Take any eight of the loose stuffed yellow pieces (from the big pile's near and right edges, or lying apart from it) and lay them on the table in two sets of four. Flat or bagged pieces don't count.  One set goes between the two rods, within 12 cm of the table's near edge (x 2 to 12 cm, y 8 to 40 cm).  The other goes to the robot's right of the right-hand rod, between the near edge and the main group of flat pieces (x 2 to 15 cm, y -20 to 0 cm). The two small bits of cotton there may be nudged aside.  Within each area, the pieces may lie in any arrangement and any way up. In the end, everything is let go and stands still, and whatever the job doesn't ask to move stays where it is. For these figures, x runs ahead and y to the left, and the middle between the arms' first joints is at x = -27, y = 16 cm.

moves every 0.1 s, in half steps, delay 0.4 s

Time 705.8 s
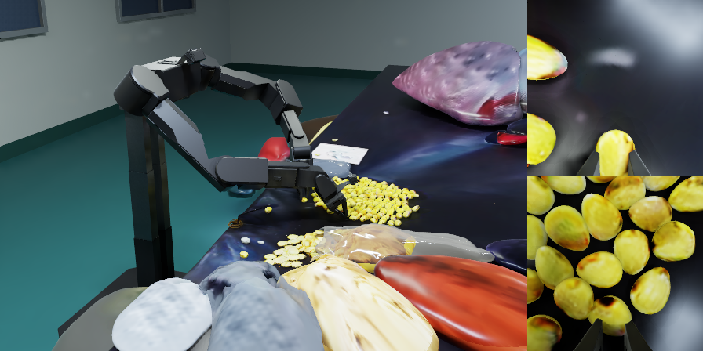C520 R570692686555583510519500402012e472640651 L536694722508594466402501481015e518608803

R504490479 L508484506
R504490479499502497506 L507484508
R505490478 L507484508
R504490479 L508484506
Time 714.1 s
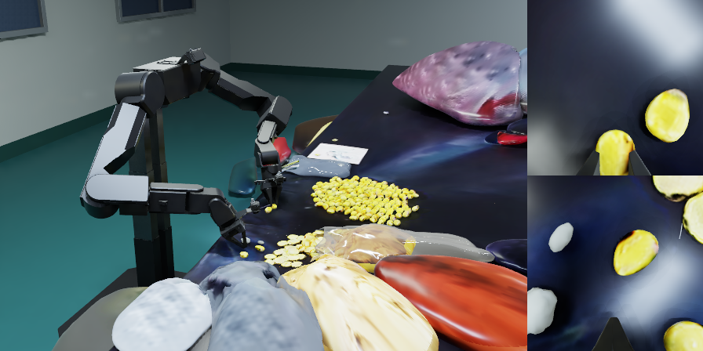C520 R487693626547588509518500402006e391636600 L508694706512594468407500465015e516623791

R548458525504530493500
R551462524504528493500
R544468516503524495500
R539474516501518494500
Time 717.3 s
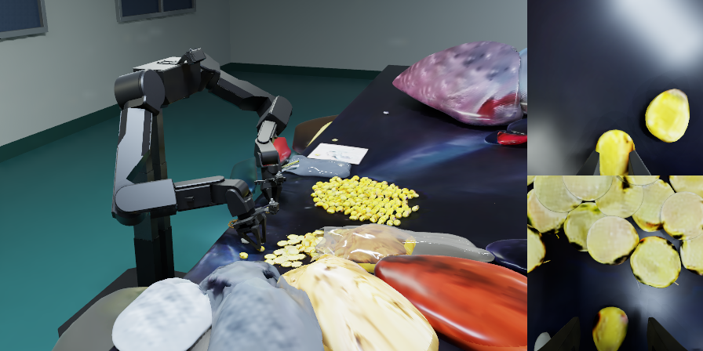C520 R500690624542590485468499405040e407648608 L508694706512594468407500465015e516623791

R495512513503500504495
R496512512503500504495
R498510512502500501492
R498506508502500501492
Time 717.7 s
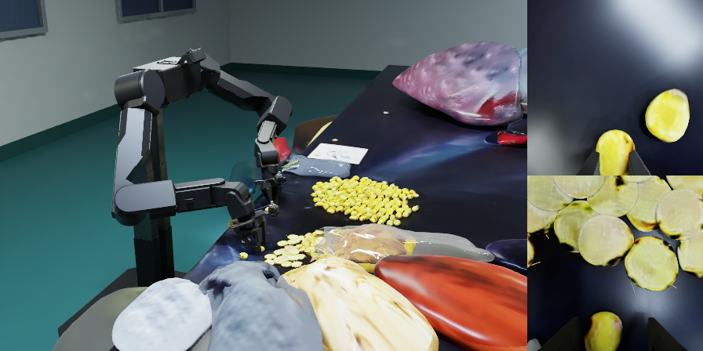C520 R500692623541590485468499405040e407648608 L508694706512594468407500465015e516623791

R496506503501500503492
R498502499500500500492
R500500500500500500492
R498500499500500500492
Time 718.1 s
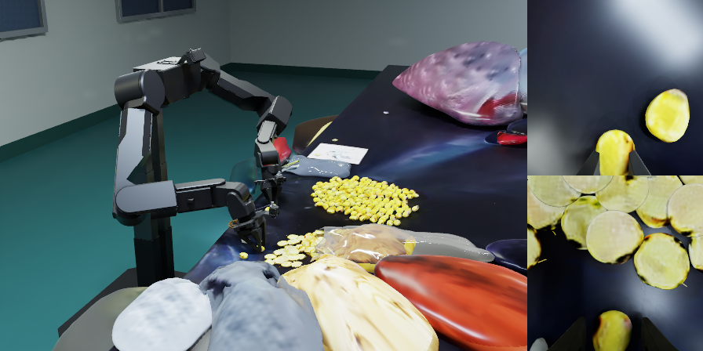C520 R499693624541590486468500405031e407648609 L508694706512594468407500465015e516623791

R500500500500500500492
R500500500500500500493
R500500500500500500495
R500500500500500500495
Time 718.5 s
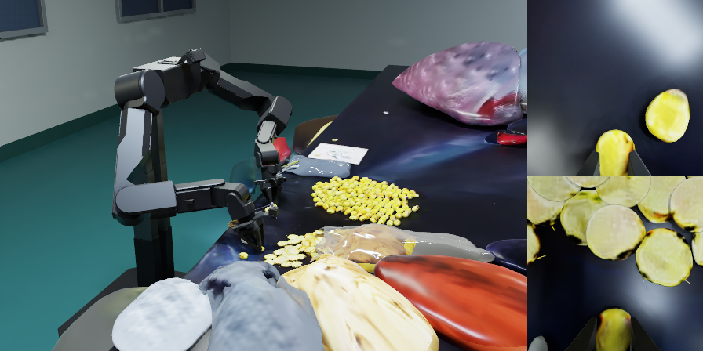C520 R499693625540590486468500405018e407649609 L508694706512594468407500465015e516623791

R500488500500500500506
R500476500
R503460499
R505446498
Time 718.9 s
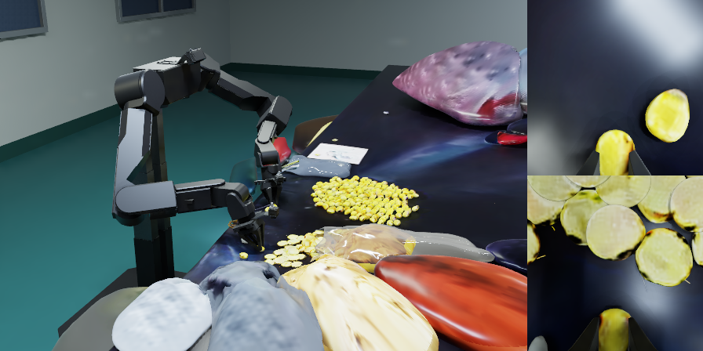C520 R499693625540590486468500405016e407649609 L508694706512594468407500465015e516623791

R510452494497498494500
R510466485495498493500
R504480484496500495500
R501482485
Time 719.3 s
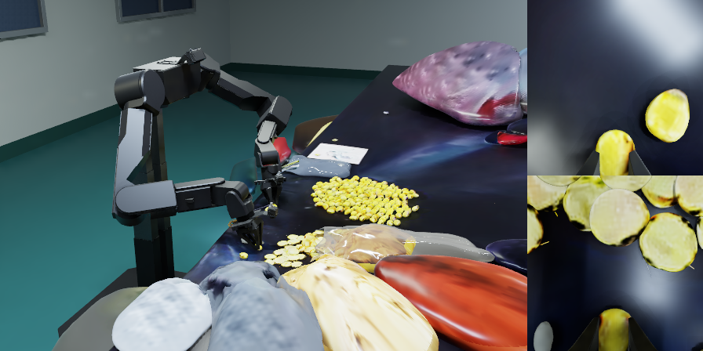C520 R497692626537592488467501405016e407649609 L508694706512594468407500465015e516623791

R500484487
R500484487
R501488489
R503492495
R504494497
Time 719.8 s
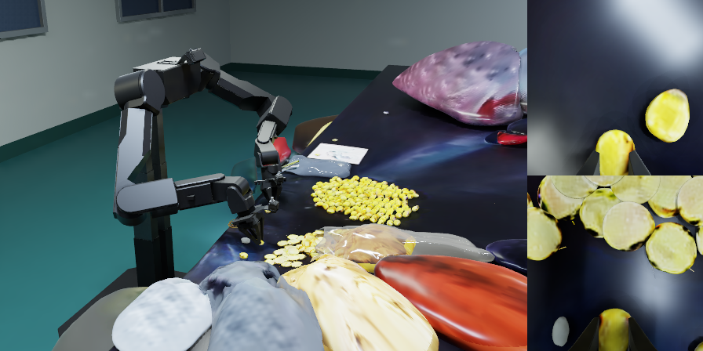C520 R498689627538592488468501405016e408648609 L508694706512594468407500465015e516623791

R503496499
hold
hold
R490500497
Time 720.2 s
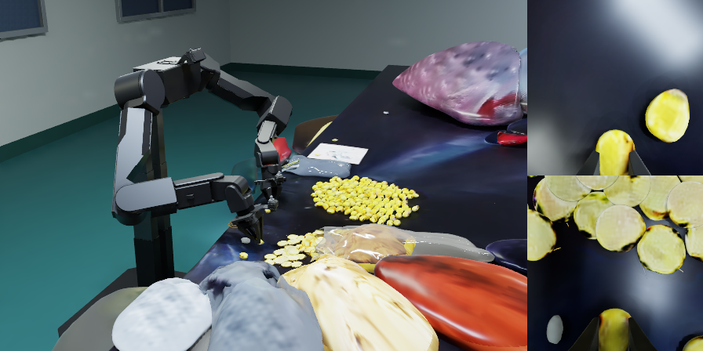C520 R498688626539591487468500405016e407647608 L508694706512594468407500465015e516623791

R480500499
R468510501
R464518504
R466520505
R478516502
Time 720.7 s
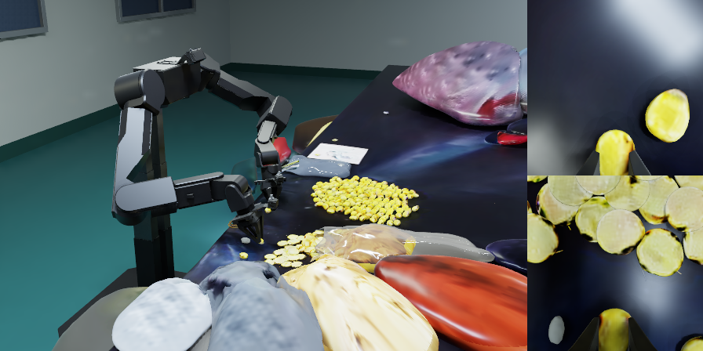C520 R498687625540591487469500405016e407647607 L508694706512594468407500465015e516623791

R486518502e491496495
R486520502e493496496
R486520502
R487526507
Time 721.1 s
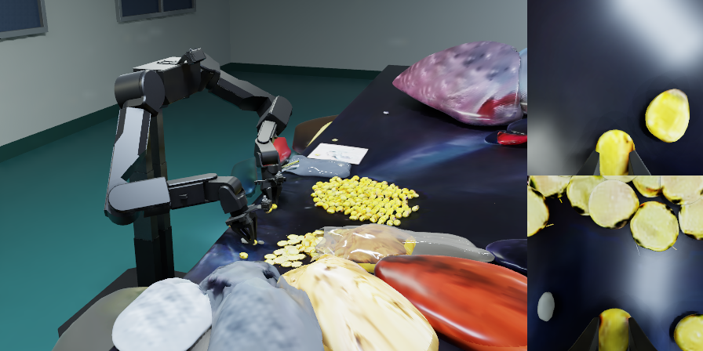C520 R493688626540591487469500405016e403646607 L508694706512594468407500465015e516623791

R486532509502500505500
R486530509503500506500
R489526508503500506500
R490524506503502506500
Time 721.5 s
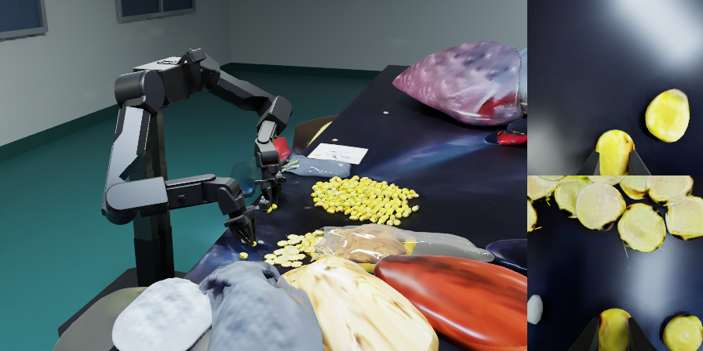C520 R493689624542589485468499405016e401645606 L508694706512594468407500465015e516623791

R490522506503502506500
R489522508503502506500
R492522507
R492518507
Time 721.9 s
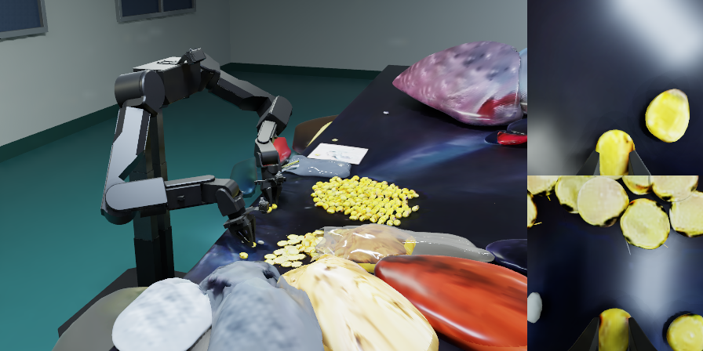C520 R493690624543589485468499405016e401646606 L508694706512594468407500465015e516623791

R496512507
R500506509
R501504507
R500502504
hold
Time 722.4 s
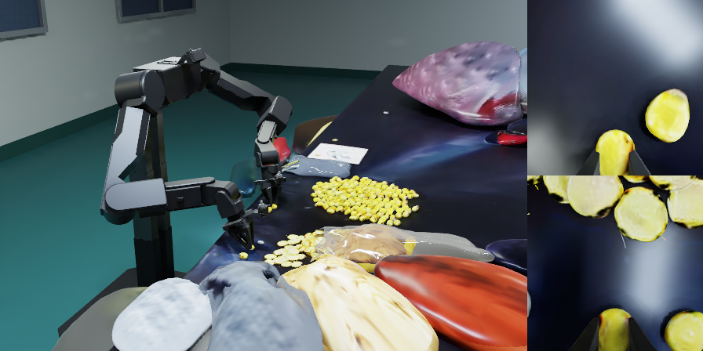C520 R491692624540590485468499405016e401646607 L508694706512594468407500465015e516623791

hold
hold
R499500502501500498519 L500500500500498500519
R500500500501500498519 L500500500500498500519
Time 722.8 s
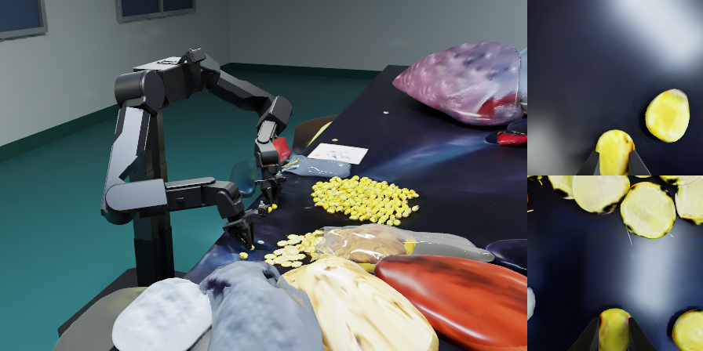C520 R491692625540590486468499405016e401646607 L508694706512594468407500465015e516623791

R500498500500500500513 L498500499500500500513
R503496499
R505494498
R504496497
R503496499
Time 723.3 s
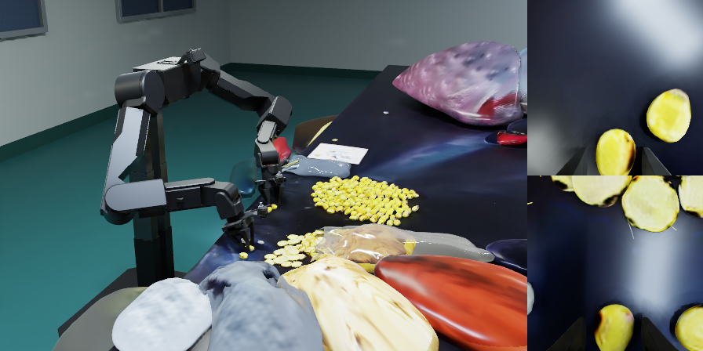C520 R491693625540591486468500405033e400646607 L508694706513594468407500464032e516623791

R506482501 L502490501
R510468503 L502480501
R530452507 L511468506
R546440515497496492500 L514460507
R559448526498492490511 L530458516498496499506
R560458531499490493511 L538466526502492501506
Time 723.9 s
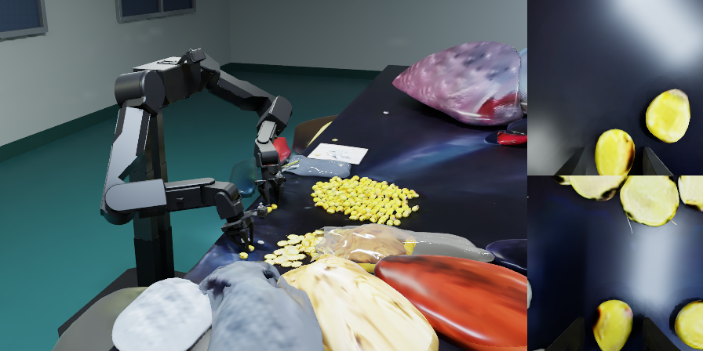C520 R490693625537592487467500406034e401646607 L508694706512594469407500464033e516622791

R560470527498490495507e562490498 L542476533504490502500
R563476521497492494500e562488498 L543478529504490502500
R559486517497494496500 L546484533504490502500
R559492521499492497500 L548486534504490500500
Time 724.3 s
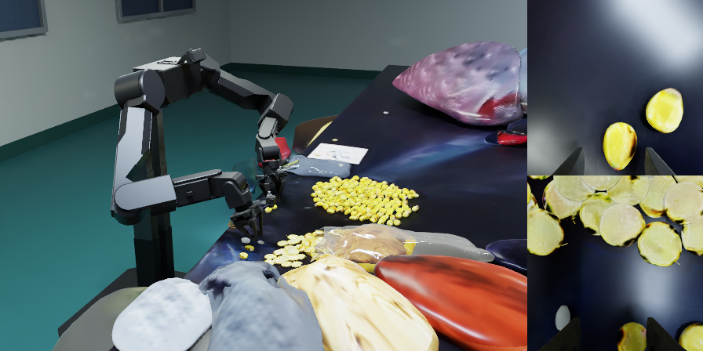C520 R498684628540591487469501405041e409646607 L510689707512594469407500464037e517620793

R560494524499492497500 L554492539506486501500
R561492518500492496500 L552492538506486501500
R561494521498490495500 L554492539506486501500
R560498520499492497500e552486509 L550492537505486503500
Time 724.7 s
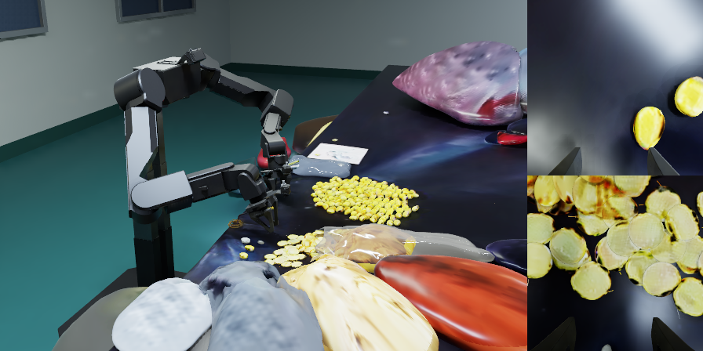C520 R510679633545589489474501403045e420645607 L514686710511595471408499462038e517616796

R561498521499492497500e554486510 L552494538506486501500
R562496519497490496500 L551494540506486501500
R561500518498492495500 L550492542506486501500
R557506521499492497500 L550492542506486501500
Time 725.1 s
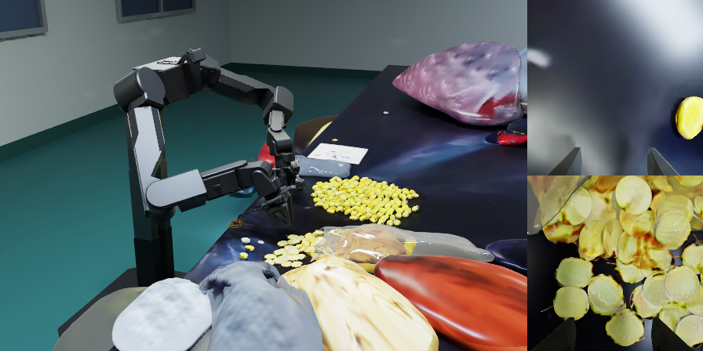C520 R522677637549587492481502402045e429645611 L520686715510596475410498457038e517613799

R557508521499492497500 L549492544506486501500e492488528
R561506518500492496500 L549494544506486501500e491490527
R560510520499490497500 L548496543504484502500
R559512517499492497500 L541502546505486503500
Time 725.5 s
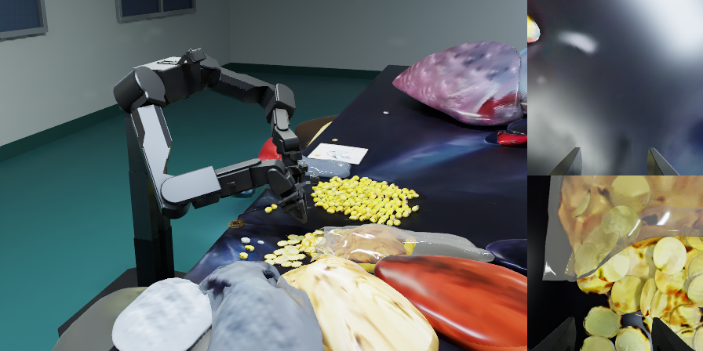C520 R535676642554584494488501401045e439643614 L527686720510597479412499452038e517611802

R561512518499492497500 L540500548507486504500
R559514517499492497500 L540496548507486504500
R559516517498494499500 L544494545504486500500
R558518514498494499500 L546492546504486500500
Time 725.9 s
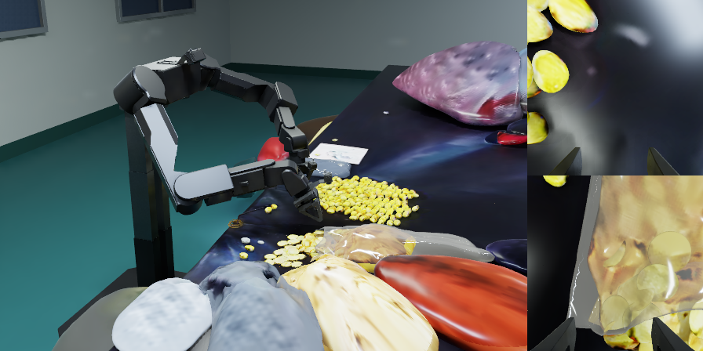C520 R547677647558582498495501400045e448642618 L533686725510598483415499447038e516610804

R558518514499494497500 L543494547505486503500
R556520513498494499500 L543494547504486502500
R551524511497496501500 L541494546504488500500
R546522511499498502500 L538494544504488500500
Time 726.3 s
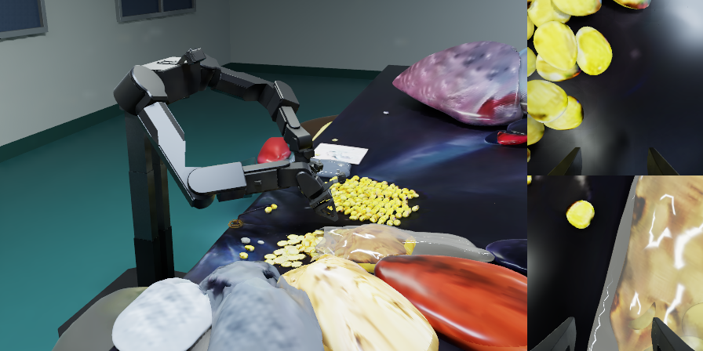C520 R559678652561579502502501400045e457639624 L538687731508599488418499442038e516609806

R534518504499498502500 L531492536503490499500
R527516500 L525492533502492501500
R522514496497500501500 L525492531500492500500
R520512501 L526492529500490500500
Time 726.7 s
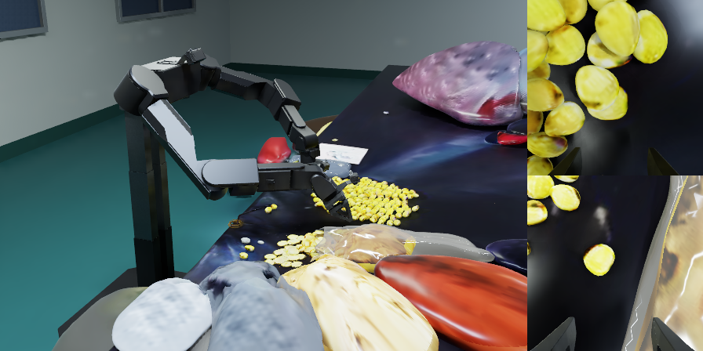C520 R570681656563577505507500400045e466635631 L542688737507599491421500439038e515607808

R517506502500498500500 L522490527500492500500
R512504499 L519490524501494498500
R512504495 L519490524501494498500
R513506497 L519490524500494500500
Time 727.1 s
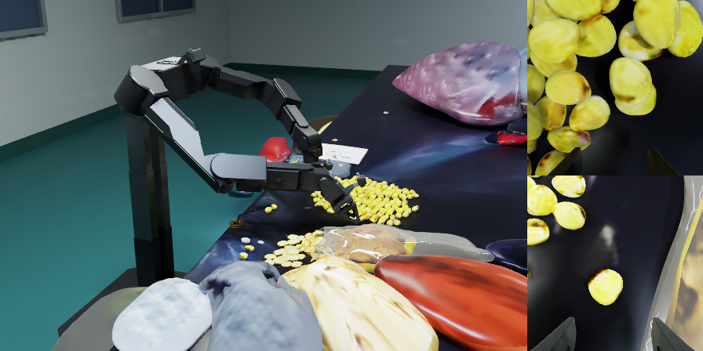C520 R576684658564577506509500400045e471632635 L545688740506600493422500437038e515607809

R514504503 L522490527501494498500
R512502504 L521490524501492498500
R505502498 L518490521501494498500
R503500495 L516490517
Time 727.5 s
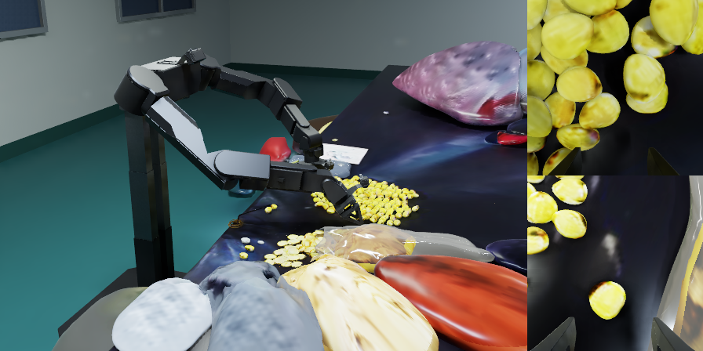C520 R578685659564577506510500400045e474631638 L545689742506600493423500437038e515607810

R502500496 L514490516
R502498496 L514490516
R503496499 L514490516
R503496499 L511492513
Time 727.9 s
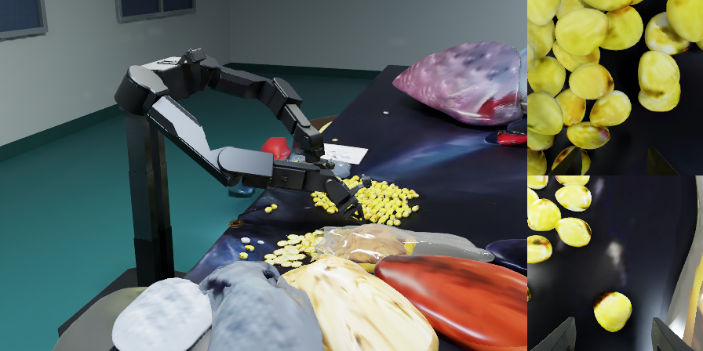C520 R580685660564577506510500400045e476629640 L546689743506600493423500436038e515606810

R501496498 L505494507
hold
hold
hold
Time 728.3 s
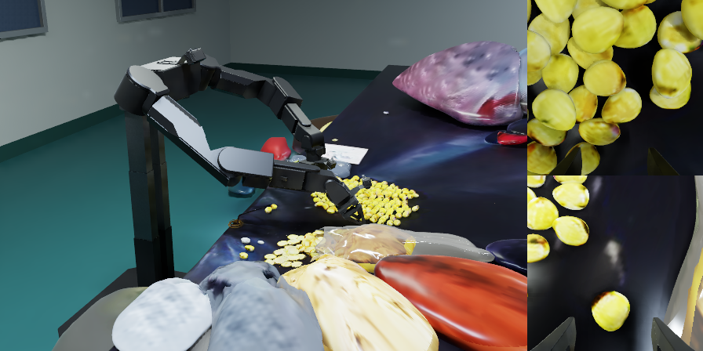C520 R580685659564577506510500400045e476629640 L548688745507600494424501435038e514606811

hold
hold
R506506501498498499500 L499504502499494502500
R512510502 L499508502499490502500
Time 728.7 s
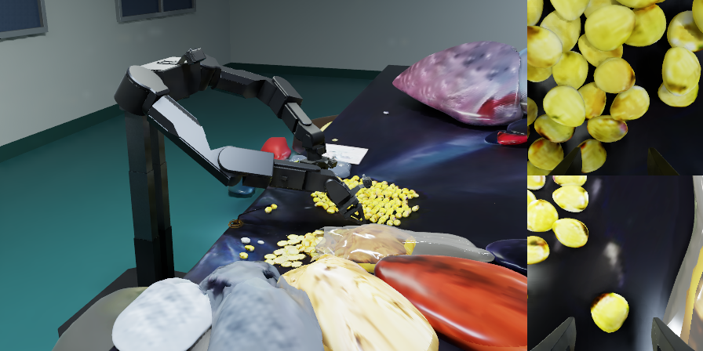C520 R580685659564577506510500400045e476628640 L548687745507600494425501434038e514605811

R515518501 L500516504500488500500
R516520504 L495524504500488500500
R507528499 L491534504501494503500
R498534495 L489536499
R494536490 L494534499
R494532490 L490534493
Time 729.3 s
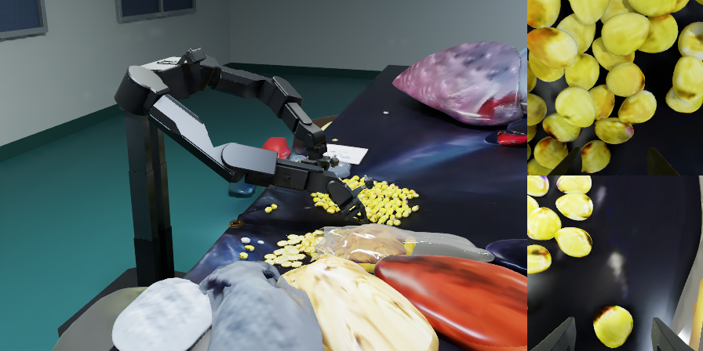C520 R583686660565576507511500401045e479626643 L550687746508599493429501429038e514606811

R497520494 L489530490
R499514497 L489526487
R499508497 L489520487
R497506496 L489516487
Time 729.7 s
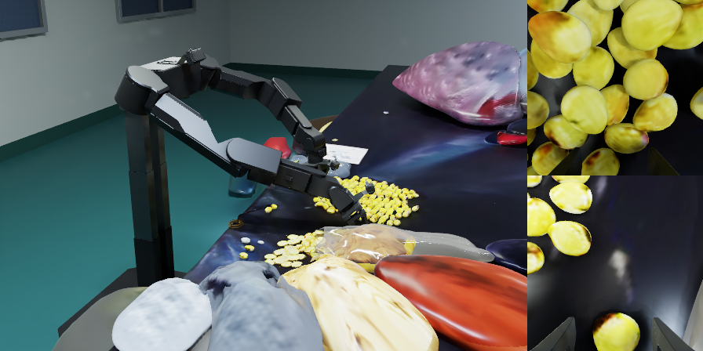C520 R583692661564576507511500401045e482624648 L550692748509599493432501427038e513607812

R497506496499500502495 L489516487501502503495
R497506496499500502495 L489516487501502503495
R497504496499500502492 L488516489501502503492
R497504501499500502492 L490512493501502503492
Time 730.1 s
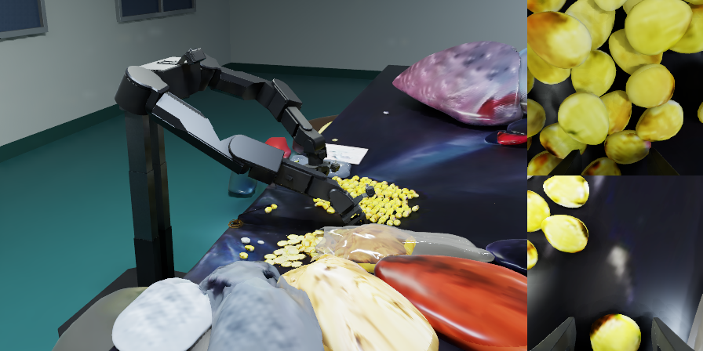C520 R584693661564576507511500401045e483623650 L550693748508599493432501427038e513608811

R497504501500500500492 L496504498502502501492
R499502502500500500492 L500502500503500499492
R502500501500500500492 L499500497500500500492
R500500500500500500492 L497500496500502500492
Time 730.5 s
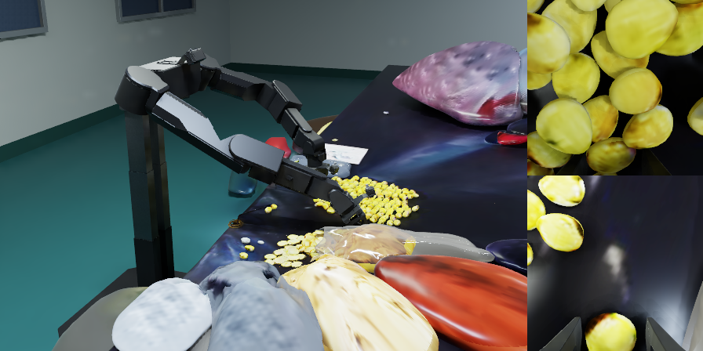C520 R583693660564576507511500401036e483622650 L549695746507600493431500427029e514609810

R496506503499500502492 L498500499500502500492
R501498503500498500492 L498502499500500500495
R499500502500500500495 L498500499500500500495
R502498501500500500495 L498500499500500500506
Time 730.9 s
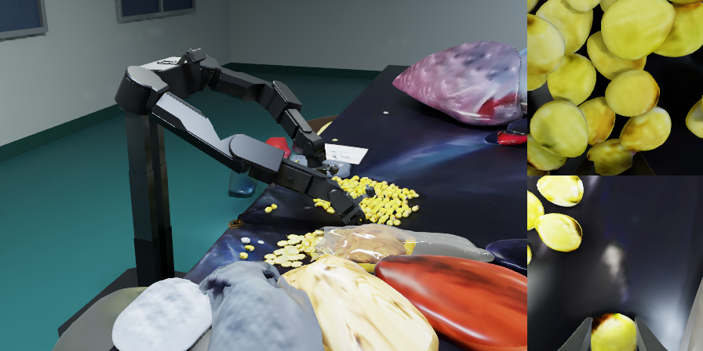C520 R584693660564576507510500401023e483622651 L549695746507600493431500427018e514610810

R501488503501498498506 L498490499
R500478500 L498478499
R503462499 L499464502
R500456478 L504450500
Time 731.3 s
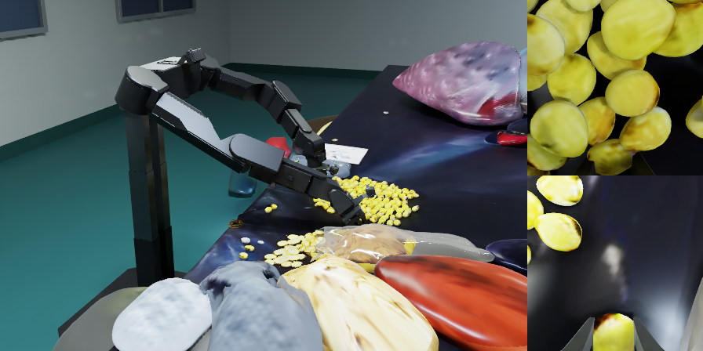C520 R583693660564577507510500401022e483622650 L549695746507600493431500427018e514610810

R501468476 L507460504
R502484483 L508478511
R499498488 L505488512
R498502486 L506488510
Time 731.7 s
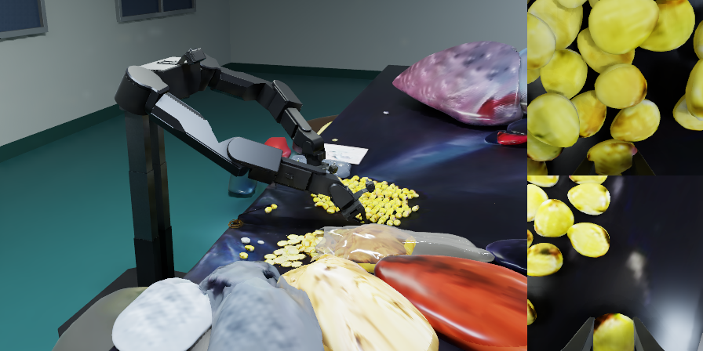C520 R583689663563577508512500401022e482624648 L548692745506600494431500428018e514609810

R497502487 L506488510
R497502485 L507490508
R497502487 L505492503
R498500486 L503494499
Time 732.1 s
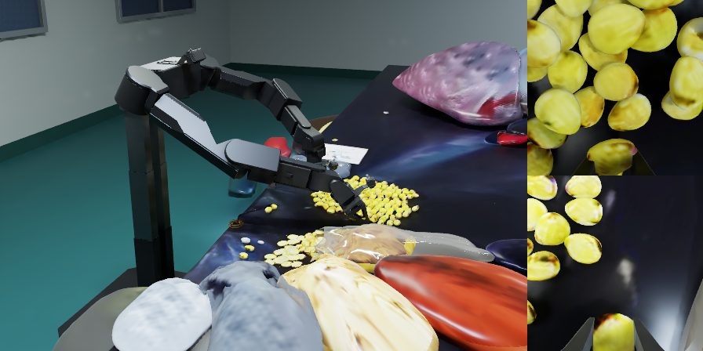C520 R584686662564577508513499401022e480625646 L548690745507600494430501428018e514607810

R498500490
R500498496
hold
hold
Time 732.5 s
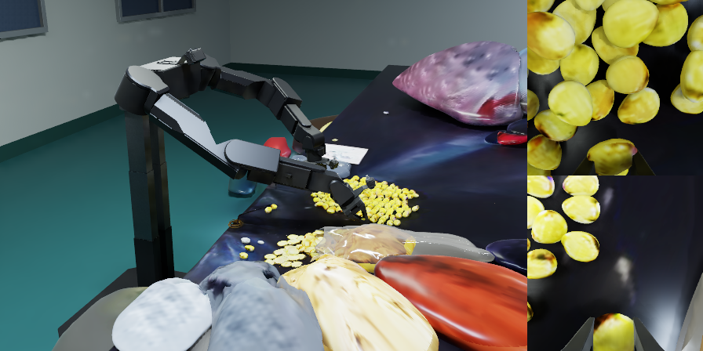C520 R583687661564577507512499401022e480625645 L548689746507600494431500428018e514607811

hold
R488492496 L500496496
R476484490 L497490492
R460480482 L492488480
R451478477 L488490471
R447474484 L483494464
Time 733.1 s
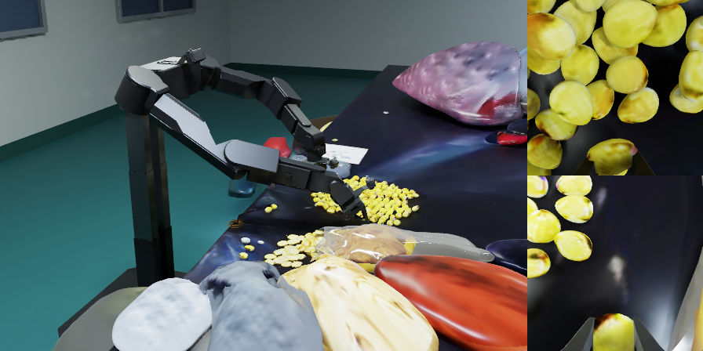C520 R583686660564577507512499401022e479626643 L549689746507600494431500427018e514606812

R446470490499496497500 L482494457
R446472490 L478496448497508501500
R447474488501498498500 L478496450498506499500
R446478483 L478498455
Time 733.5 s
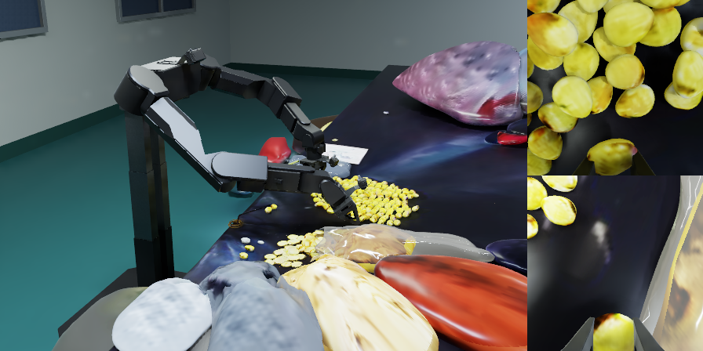C520 R574685655563578506510499401022e470632634 L548687746508600495433501426018e514606811

R445480480500498500500 L476500456498506499500
R444482482 L473502457498508499500
R444484482500498500500 L474502459498506499500
R441486483501498503500 L471504460
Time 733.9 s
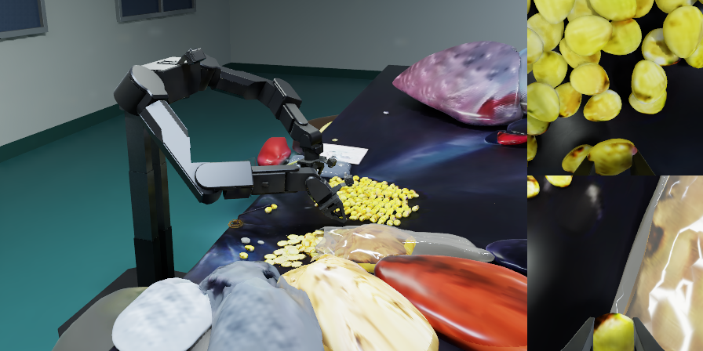C520 R563681652562578506511499401022e459637624 L545686740507600495433501425018e515607808

R442486481 L468506461500506500500
R443488479501498503500 L466506462500508500500
R440492480 L465506464498508499500
R443492479499500502500e444510478 L462510469500506500500
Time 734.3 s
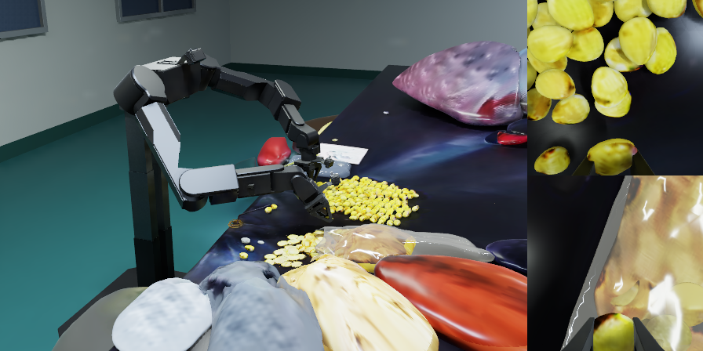C520 R551679647560579506511499401022e449639617 L542684735508599493434500425018e516608806

R440494480e443510479 L459514470500506500500
R442494481499498502500 L458514469500508500500
R440494476 L455512470500508500500
R442494472499500502500 L457512471500506500500
